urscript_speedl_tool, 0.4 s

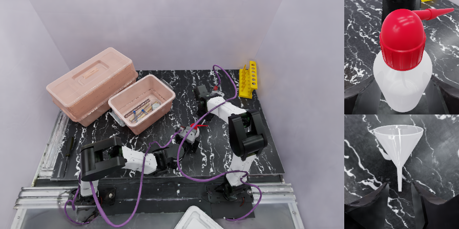R 196 850 536, 31 85 42, 81 -1 -59, 34. L 107 773 393, 53 7 84, 85 -2 -53, 58. Camera 897, 1 84 54, 100 -2 0

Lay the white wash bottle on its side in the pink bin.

speedl(in_tool([0.001, -0.001, 0.001, 0.00, 0.01, 0.01]), a=5) # right
rq_move(160) # right
speedl(in_tool([0.098, -0.069, 0.000, 0.00, -0.09, -0.07]), a=5) # left
rq_move(115) # left
